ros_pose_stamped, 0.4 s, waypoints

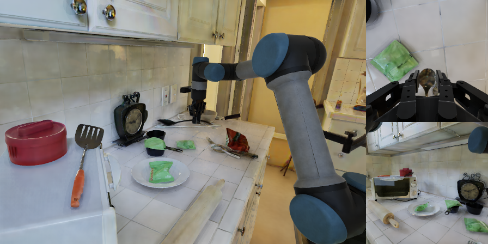R 410 -597 115, -1 1 -100, -57 -82 0, 27. Camera 496 523 461, -2 -95 -31, -100 0 6
pose: {position: {x: 0.4101, y: -0.5970, z: 0.1146}, orientation: {x: -0.955, y: 0.298, z: 0.005, w: 0.002}}
gripper: {position: 0.0275}

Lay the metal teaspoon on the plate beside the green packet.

pose: {position: {x: 0.5018, y: -0.4923, z: 0.1155}, orientation: {x: -0.987, y: 0.161, z: 0.002, w: -0.001}}
gripper: {position: 0.0008}
